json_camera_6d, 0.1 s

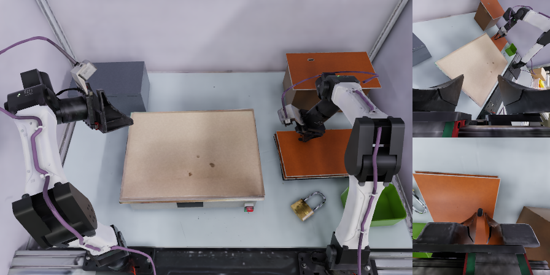R 326 -3 1034, -40 52 75, -12 -84 52, 18. L -221 -57 795, 81 -22 55, 59 28 -76, 86. Camera 937, -2 -54 -84
{"right": {"position": [0.326, -0.003, 1.034], "rotation": [-0.908, -0.125, -0.401, -0.116, -0.843, 0.525], "gripper": 0.018}, "left": {"position": [-0.221, -0.057, 0.795], "rotation": [-0.013, -0.935, -0.354, 0.590, 0.279, -0.758], "gripper": 0.086}}

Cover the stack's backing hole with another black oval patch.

{"right": {"position": [0.326, -0.005, 1.029], "rotation": [-0.907, -0.129, -0.400, -0.116, -0.837, 0.534], "gripper": 0.027}, "left": {"position": [-0.220, -0.057, 0.795], "rotation": [-0.012, -0.934, -0.356, 0.590, 0.281, -0.757], "gripper": 0.086}}
